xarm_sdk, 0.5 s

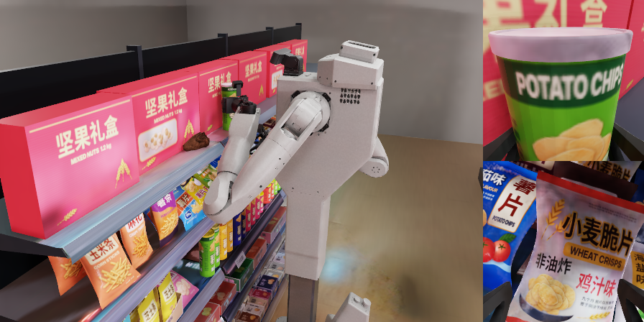R 364 -243 467, 93 2 -36, 13 -95 28, 89. L 395 -42 738, 71 -71 -1, -71 -71 -1, 68. Camera -360 1677 1139, 35 -87 -34, -93 -38 0
right.set_servo_cartesian([363.8, -243.4, 466.7, 142.1, -62.5, 42.7])
right.set_gripper_position(844)
left.set_servo_cartesian([395.0, -42.4, 738.3, -126.9, -89.4, -98.0])
left.set_gripper_position(645)

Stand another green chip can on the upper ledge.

right.set_gripper_position(843)
left.set_servo_cartesian([393.8, -39.7, 739.1, -72.8, -89.7, -152.0])
left.set_gripper_position(847)
